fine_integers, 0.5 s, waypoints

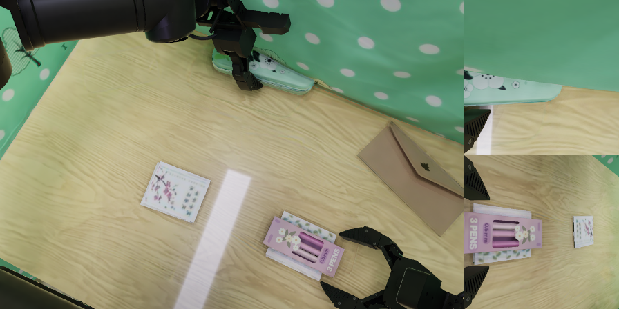R 246 -243 36, 4 71 -70, 100 -5 0, 87. L 568 12 17, 16 -37 -92, -99 -7 -14, 83. Camera 184 -72 765, 23 9 -97, 38 -93 0
24597,-24306,3573,-18070,-17167,-7564,8713,56825,1240,1739,21202,-20218,5656,8255

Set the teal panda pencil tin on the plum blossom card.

24473,-25923,8478,-18109,-17198,-7518,8770,56032,1307,2548,21234,-20271,5605,6209
